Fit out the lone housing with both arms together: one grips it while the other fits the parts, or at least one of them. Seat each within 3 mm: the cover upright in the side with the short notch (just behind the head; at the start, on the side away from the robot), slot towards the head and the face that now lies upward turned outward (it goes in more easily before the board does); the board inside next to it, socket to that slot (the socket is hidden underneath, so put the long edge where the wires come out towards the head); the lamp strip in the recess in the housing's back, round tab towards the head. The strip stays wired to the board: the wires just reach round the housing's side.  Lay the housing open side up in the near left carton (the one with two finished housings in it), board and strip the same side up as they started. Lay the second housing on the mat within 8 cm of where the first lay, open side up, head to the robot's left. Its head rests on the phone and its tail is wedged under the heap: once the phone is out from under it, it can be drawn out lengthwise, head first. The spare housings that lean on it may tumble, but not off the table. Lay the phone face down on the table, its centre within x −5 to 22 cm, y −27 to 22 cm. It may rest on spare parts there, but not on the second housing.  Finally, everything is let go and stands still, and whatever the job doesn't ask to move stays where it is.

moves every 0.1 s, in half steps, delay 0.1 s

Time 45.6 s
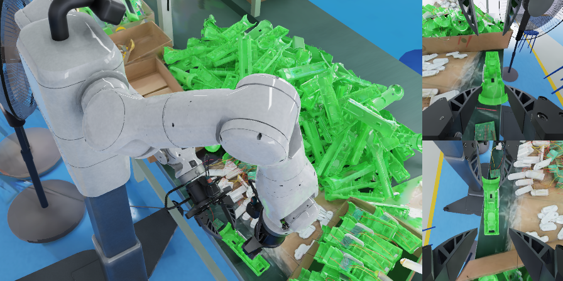C545 R532755406483597520576500565059e520618377 L513768427553558438424500435053e422712521

L504498505
L504498505
L502496504
L502496504
L503498502
hold
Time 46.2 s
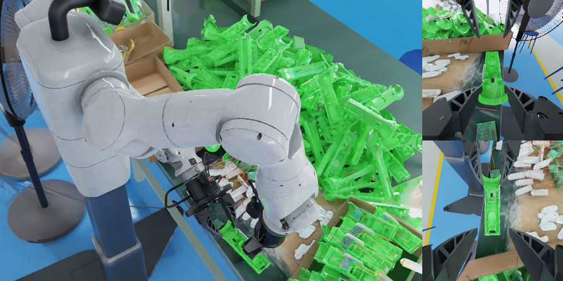C545 R532755406483597520576500565059e520618377 L513767427553558438424500435053e422711522

L501500510e499498506
L496498533e491490525
L489496566499502502490e479480548
L483492600500504504490e468468570
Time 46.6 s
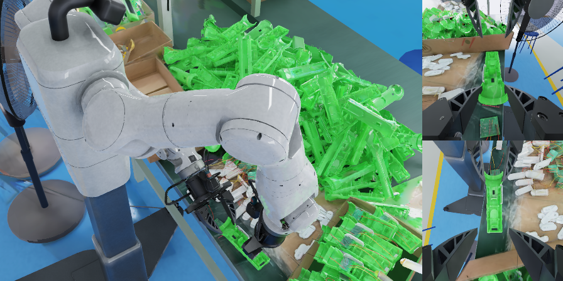C545 R532755406483597520576500565059e520618377 L513767431553557437424499435053e420710526

L477480627500504504490e457452584
L474464644e447438592
L466450653500502500490e437424593
L459434653500504500490e429410588
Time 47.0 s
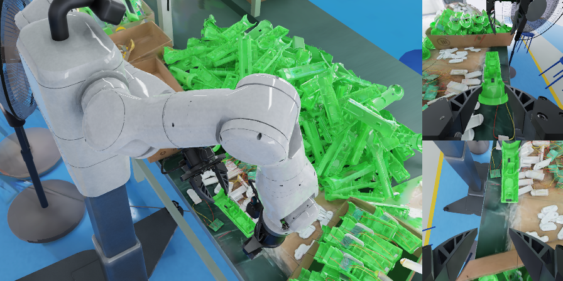C545 R532755406483597520576500565059e520618377 L507761455549557434422496438053e411700541

L452420649503506499490e424400577
L446408636504506498490e420396564
L442406617505506496490e418396548
L440410597505508496490e423400532
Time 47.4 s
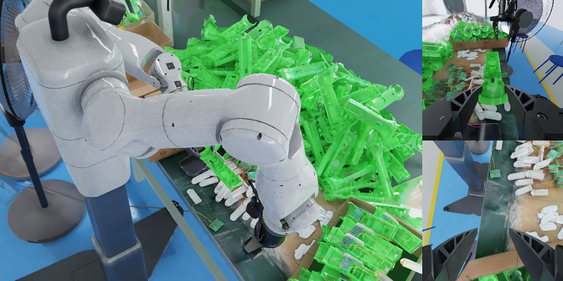C545 R532755406483597520576500565059e520618377 L497744481546557432419496442053e397682555

L443418577505508496490e432410519
L451430559507506497490e441424508
L460448538506504499490e455444500
L475468522e472466499
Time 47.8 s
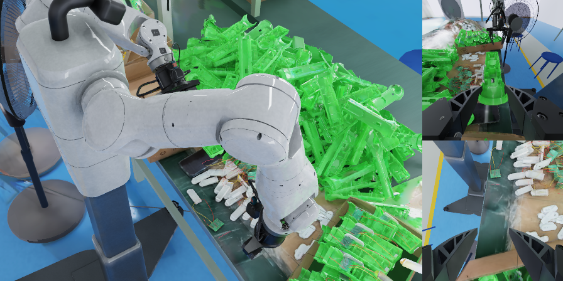C545 R532755406483597520576500565059e520618377 L486729495544558431416499446053e385666559

L489488510e488486500
L496498502
hold
hold
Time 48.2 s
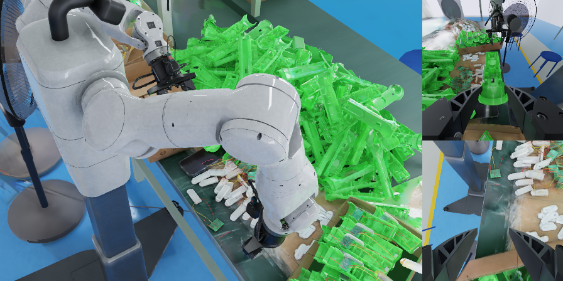C545 R532755406483597520576500565059e520618378 L484726497544558431416500446053e382662559

hold
R503502511499500497500e504498512
R507506538498500492500e518494547
R503516575496498488500e533496591
R478532607495494490500e541508631
R436550625494488494500e541530657
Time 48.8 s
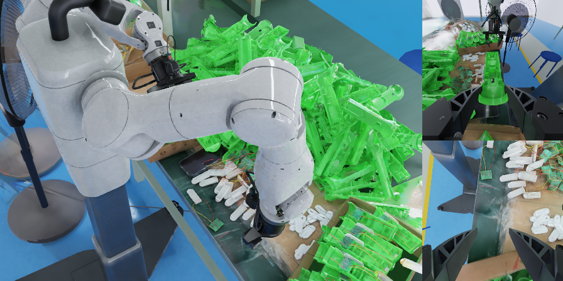C545 R533758416490598518577496563059e524618390 L484726497544558431416500446053e382662559

R391564623493482500500e530552664
R359568605494482506500e515566650
R360556578496484507500e503566620
R398536543496488507500e497546576
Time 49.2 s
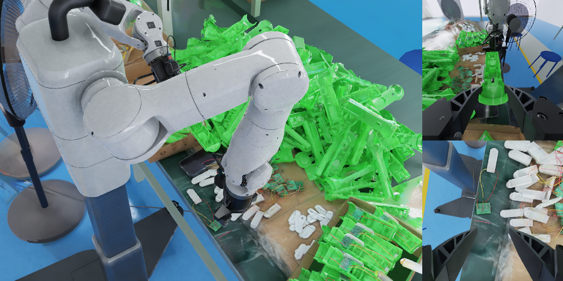C545 R513769439490599513572498570059e529626418 L484726497544558431416500446053e381662559

R453514515498494503500e497520531
R491504504
hold
hold
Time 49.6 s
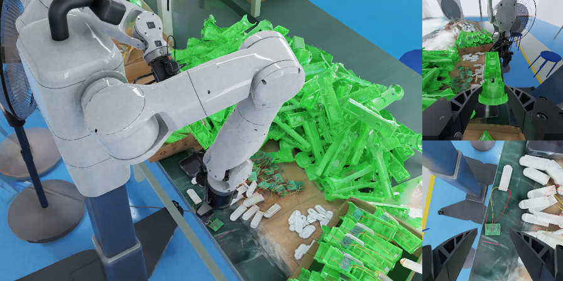C545 R504772442487599512569500572059e529632426 L484726497544558431416500446053e381662559

hold
R497508501502498501493
R498512499502498501493
R501514498500498500495
R503512499
R502510501501498498494
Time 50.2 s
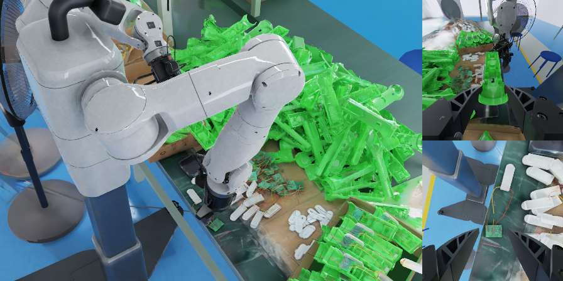C545 R504774442487598512568500573053e529633427 L484726497544558431416500446053e381662559

R503510502501498498494
R502510501
R502510501
R502510501
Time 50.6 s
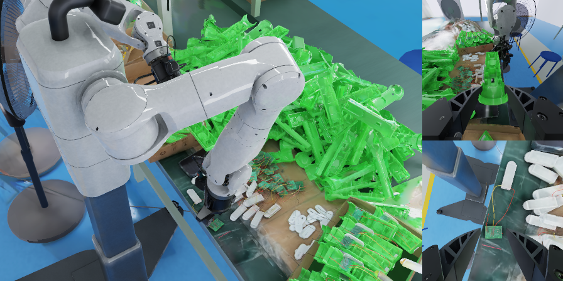C545 R504776442487598512568500574048e529635427 L484726497544558431416500446053e381662559

R502508501
R502508501
R502508501
R503510502
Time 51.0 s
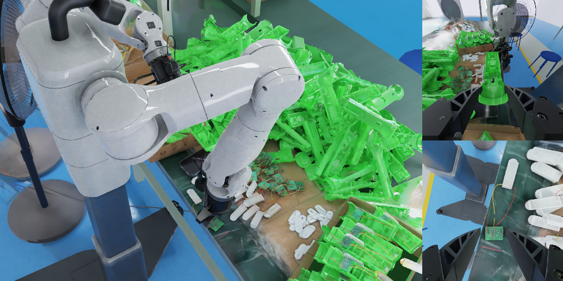C545 R504778442487598512568500574048e529637427 L484726497544558431416500446053e381662559

R502510504
R501510503
R501508503
R502504501
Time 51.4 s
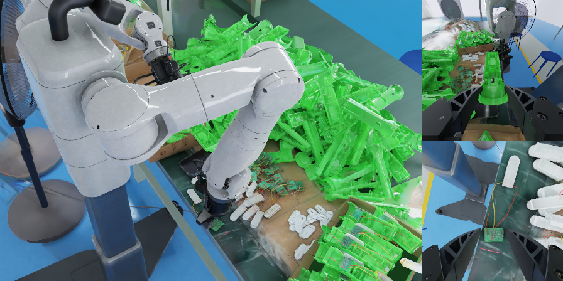C545 R504779442487598512568500574048e530638428 L484726497544558431416500446053e381662559

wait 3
R502502501
R502504501
R500506500
R499506502
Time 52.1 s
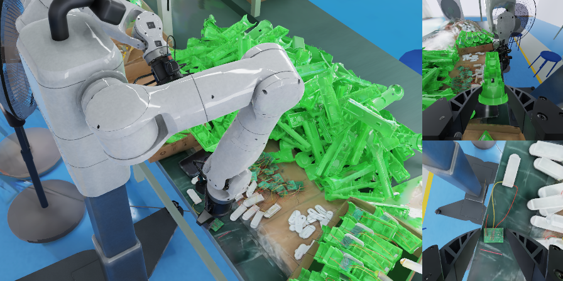C545 R504780442487598512567500574048e530639428 L484726497544558431416500446053e381662559

R499506502
R501504503
R502504501
R500504500
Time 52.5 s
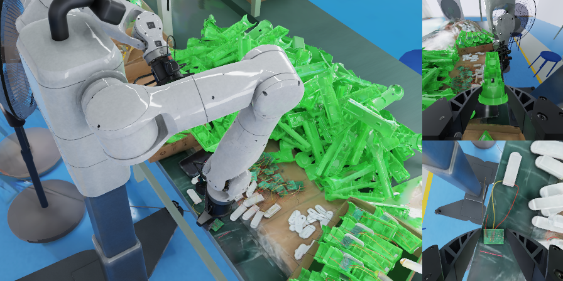C545 R504781442487598512567500574048e530640428 L484726497544558431416500446053e381662559

R500506500
R499506502
R500500500
hold
R500498500
R500496500
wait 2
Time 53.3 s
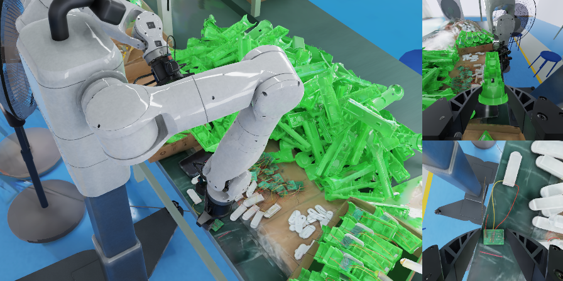C545 R504781442487598512567500574048e530641428 L484726497544558431416500446053e381662559

R501498498
R501498498500500500460
R501498498500500500460
R498498499500500500466
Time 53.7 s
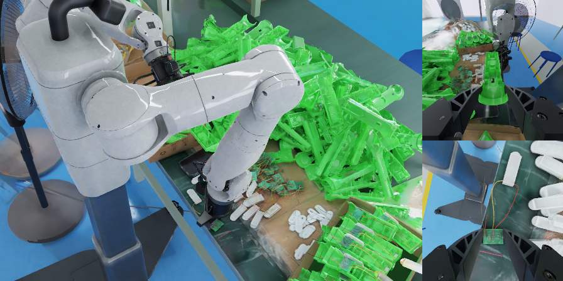C545 R504781442487598512567500574035e530640428 L484726497544558431416500446053e381662559

R500498500500500500466
R500500500500500500466
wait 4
R503494495
R505486492500502500490
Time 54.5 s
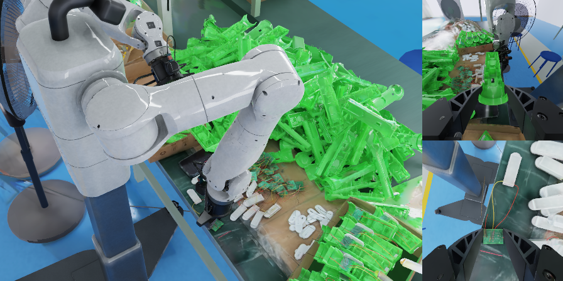C545 R504781442487598512567500574035e530640428 L484726497544558431416500446053e381662559

R511488483500506500490
R514496478499506502490
R518500476500506500490
R521500478500506500490
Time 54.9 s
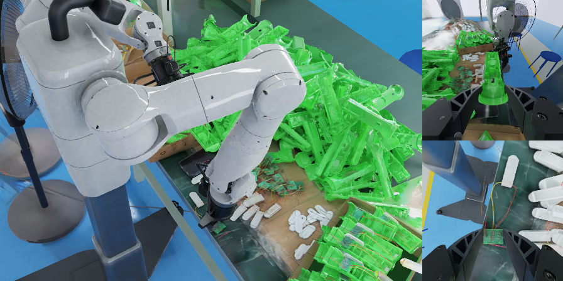C545 R506779438487598512570500572035e530638425 L484726497544558431416500446053e381662559

R515498483500506500490
R516498482498506499490
R517500480500506500490
R518500476500506500490
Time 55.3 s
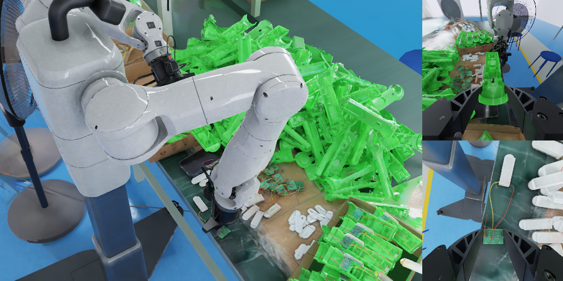C545 R509779434488598512572500569035e531637422 L484726497544558431416500446053e381662559

R520500475501506498490
R515498483501506498490
R516500482500506500490
R519500481500506500490
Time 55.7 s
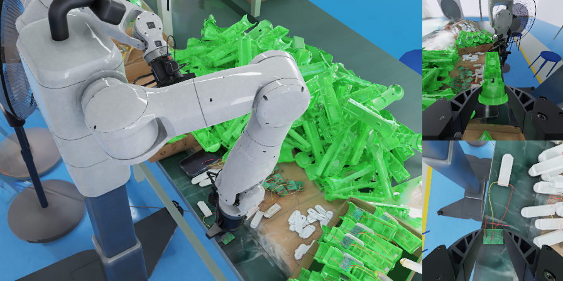C545 R512779430488598513575500566035e532637419 L484726497544558431416500446053e381662559

R523500474498506499490
R519498477500506500490
R515498483
R516500482500506500490
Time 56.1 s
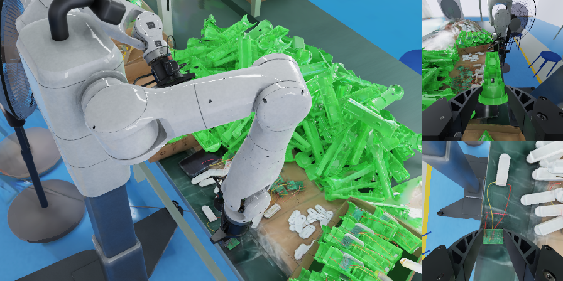C545 R515779425488598514578501563035e532636416 L484726497544558431416500446053e381662559

R518500478500508500490
R520500475499508497490
R520500475499506497490
R515500483
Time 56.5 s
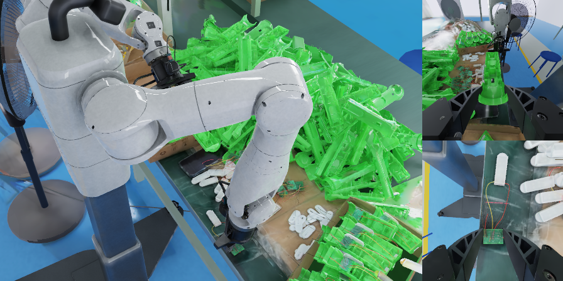C545 R518779421489598514581500559035e532636413 L484726497544558431416500446053e381662559

R516500482500504500490
R517498480500506500490
R520498475500508500490
R519500477500508500490
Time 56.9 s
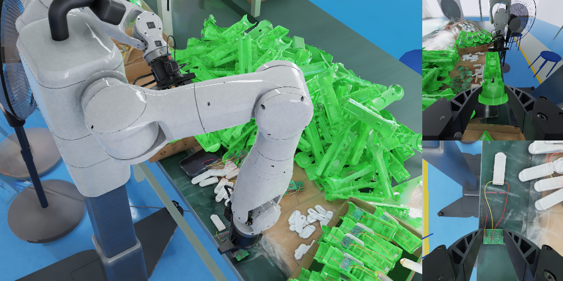C545 R521779417490598514583500556035e532636410 L484726497544558431416500446053e381662559

R516500482
R512506489
R510512492500502500490
R504512493
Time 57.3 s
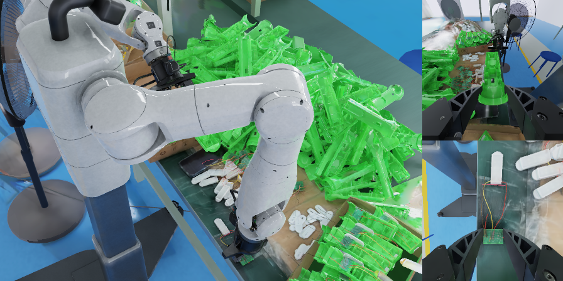C545 R524780414490598514584500554035e533636408 L484726497544558431416500446053e381662559

R501504498
hold
hold
R501500503500500500514
R501500503500500500511
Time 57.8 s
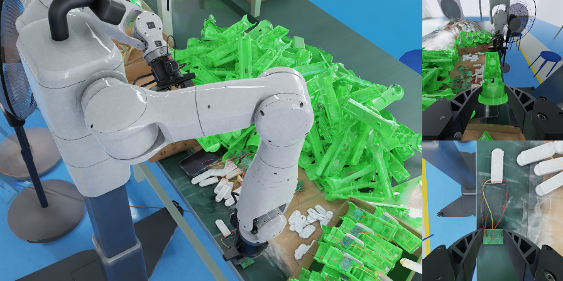C545 R524781413490599514585501553035e533637408 L484726497544558431416500446053e381662559

R501500503500500500509
hold
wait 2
R497468505507500504500
R494436510512500507500
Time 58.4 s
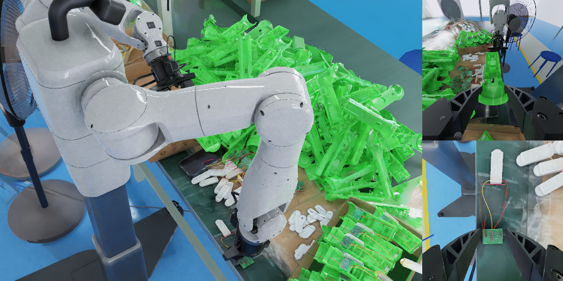C545 R524780414490598515584501553045e533636407 L484726497544558431416500446053e381662559

R492436514520502513505
R486452519529502518505
R487460518531502519507
R493460519531502519505
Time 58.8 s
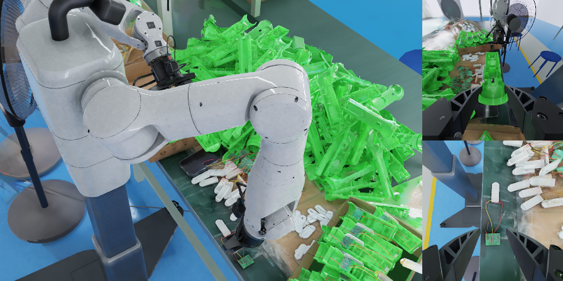C545 R521768418479593531584501554049e530629400 L484726497544558431416500446053e381662559

R492460521531502519506
R492462521532502517500
R490462520532500517506
R490462520531500519500
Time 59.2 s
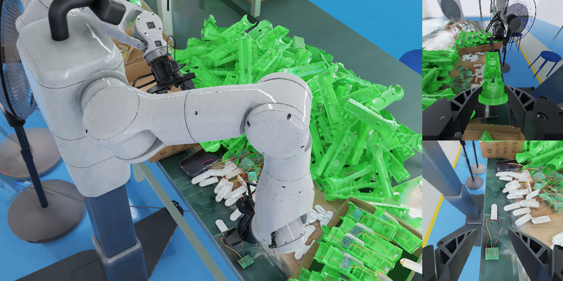C545 R518760423467579552584501554056e529629391 L484726497544558431416500446053e381662559

R495478511517502511500
R502496501e494506472
Re494502480
hold
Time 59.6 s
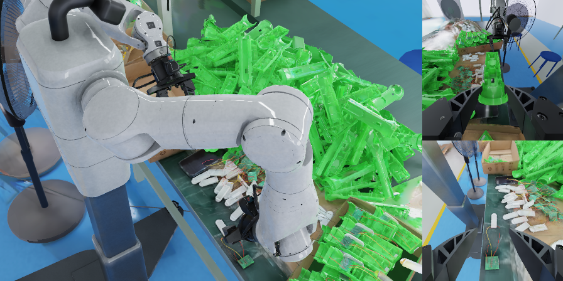C545 R517756425462571559585501553059e528631386 L484726497544558431416500446053e381662559

hold
hold
L505502496e504504500
L515508483495500497490e517514503
L528520466490498496490e533526504
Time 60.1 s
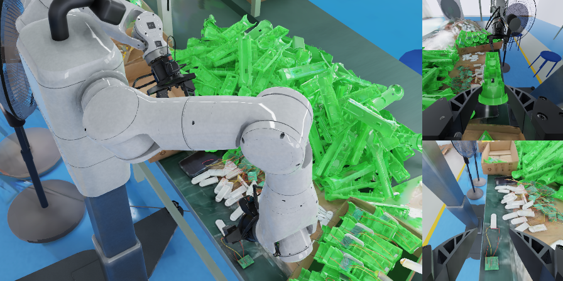C545 R517756425462571559585500553059e528631385 L484727496544558431416500446053e383663559

L538532451487498499490e551536506
L542540432485500498490e567542506
L544550421485500498490e582542504
L538562413488502500490e593538501
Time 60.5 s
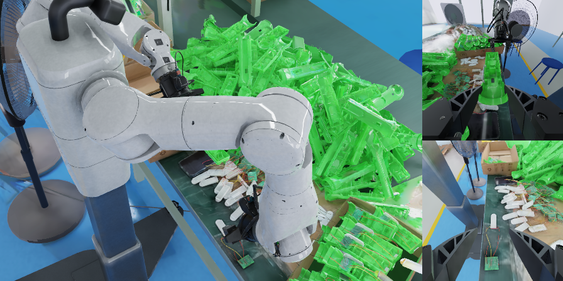C545 R517756425462571560585500553059e528631385 L492734486546550427417496445053e393669560

L529572412493504503490e604532496
L518580415500508504490e609524492
L510586426507510504490e610516486
L504588441512510503490e606506481
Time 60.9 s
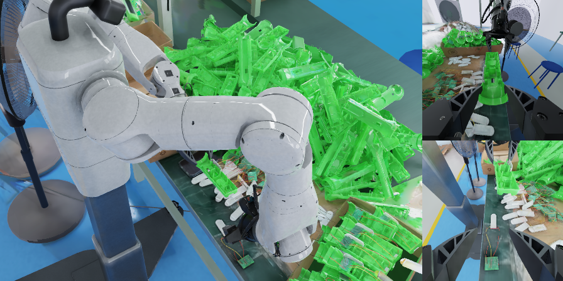C545 R517756425462571560585500553059e528631385 L496749470544549424416493447053e412675559

L498584458516510501490e598498479
L496576476517510499490e586492478
L497564493517508499490e572488479
L499550502515506498490e554488482
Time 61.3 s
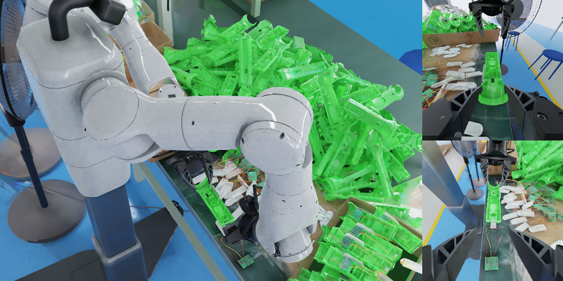C545 R517756425462571560585500553059e528631385 L496765463539557427413497451053e429675555

L501528503508504498490e533492488
L502510501e515496495
L503504502
hold
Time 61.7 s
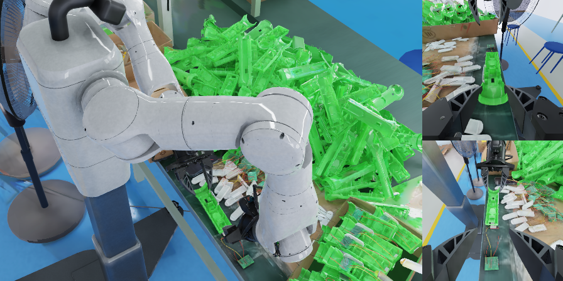C545 R517756425462571560585500553059e528631385 L495771463538560429412500453053e436674553

hold
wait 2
L503502499
L503504499
L504506498
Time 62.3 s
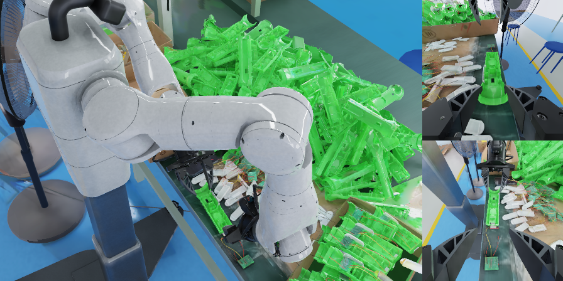C545 R517756425462571560585500553059e528631385 L496771463538560430412501453053e436674553

L501506498
L501506498
L504506498498498499490
L504508498
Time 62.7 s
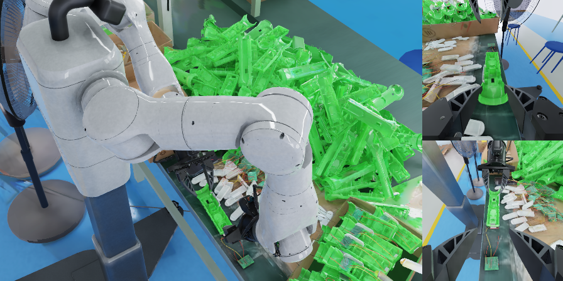C545 R517756425462571560585500553059e528631385 L496772463539560430412501452053e436675553

L502506497
hold
hold
hold
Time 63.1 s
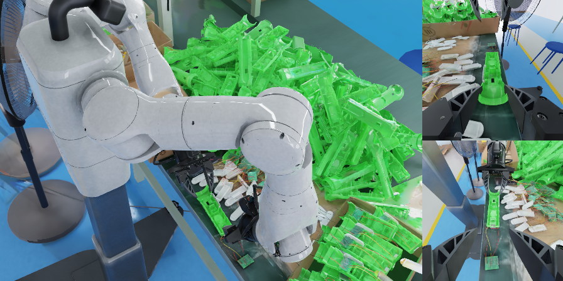C545 R517756425462571560585500553059e528631385 L496773463539559430412500452053e436676552

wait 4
L502504501
L502506501
L500506500
L498504499
L498506499
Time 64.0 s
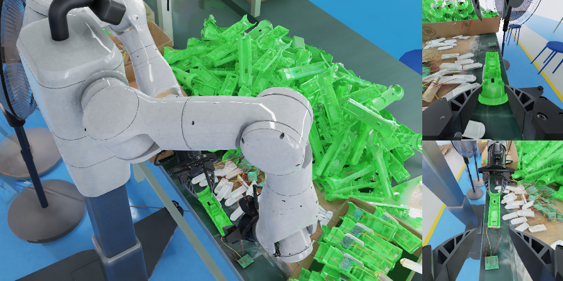C545 R517756425462571560585500553059e528631385 L497774463539559430412501452053e437676552

L498506499
L498506499
L497508501
L497508501
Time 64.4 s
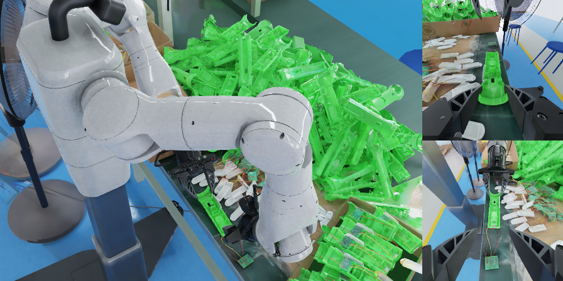C545 R517756425462571560585500553059e528631385 L497775463539559430412501452053e437677551

L497508501
L497508501
L497508501
L497510501
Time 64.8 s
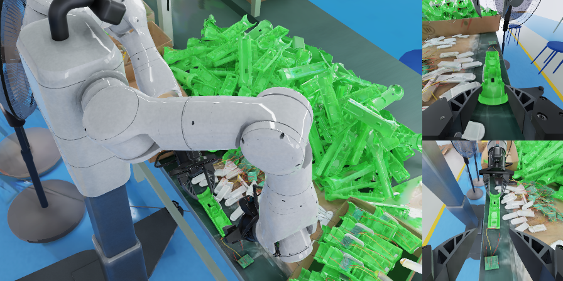C545 R517756425462571560585500553059e528631385 L497776463540559429412501452053e437677551

L497510501
L500500500
L500500500500500500490
L499498502
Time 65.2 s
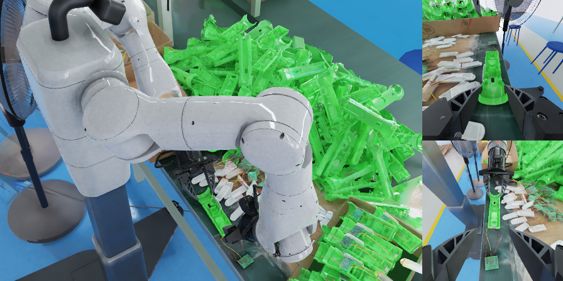C545 R517756425462571560585500553059e528631385 L497776463539559429412501452053e437678551

hold
hold
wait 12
R502500504e500502500
R511502509501508498500e500502500
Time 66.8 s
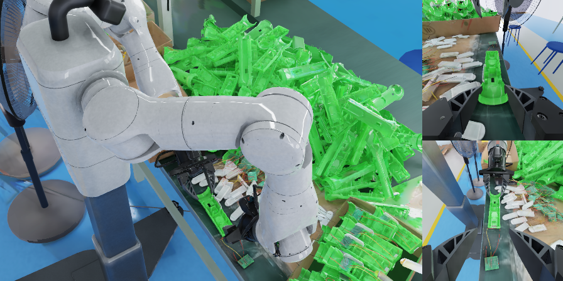C545 R517756425462571559585500553059e528631385 L497776463540558429412501452053e437678551

R524506518499516497500e502502501
R533510523498524496500e501502503
R541510528496530495500e501500503
R549512528493538496500e501500503
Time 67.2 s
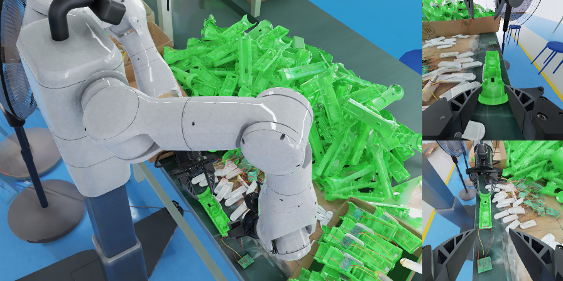C545 R523757429473572563591499541059e528631385 L497776463540558429412501452053e437678551

R556512528493542496500e501500506
R559514523490544496500e501500506
R555518513487548499500e503500507
R552520504486552500500e503500507
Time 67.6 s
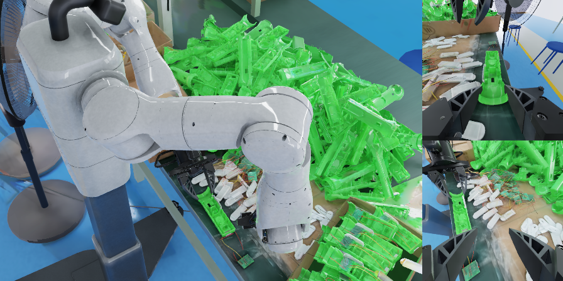C545 R536760433495577563599498510059e528631386 L497776463540558429412501452053e437678551

R543522491483552504500e503500507
R532524482481552507500e503500507
R520524475480552509500e503500507
R506524468478550512500e503500507
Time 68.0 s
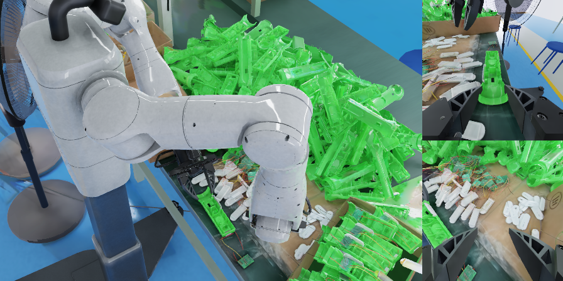C545 R545765431516585550596500471059e529631387 L497776463540558429412501452053e437678551

R491524461476548516500e503500507
R478522460477544518500e503500507
R465520462477540521500e503502507
R454518464477538521500e503502507
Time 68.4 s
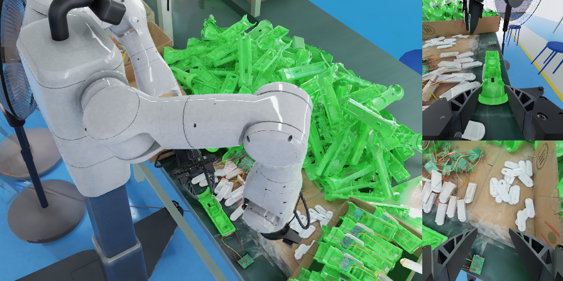C545 R542770422519594528580502440059e529631388 L497776463540558429412501452053e437678551

R447512467480534521500e501502506
R442508471482530522500e501500506
R445504475483524520500e501500506
R450500483486520519500e501500506
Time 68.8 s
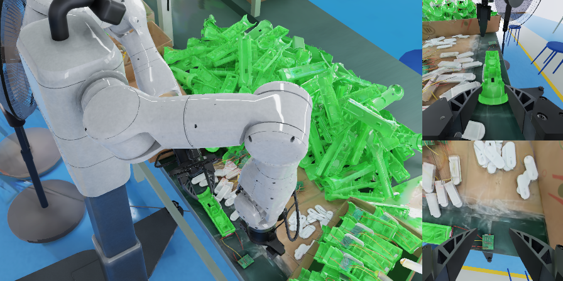C545 R532772415508599511562503422059e529631389 L497776463540558429412501452053e437678551

R455500486489516517500e501500503
R469500490493510512500e501500503
R481500493494506506500e501500503
R492500497e501500503
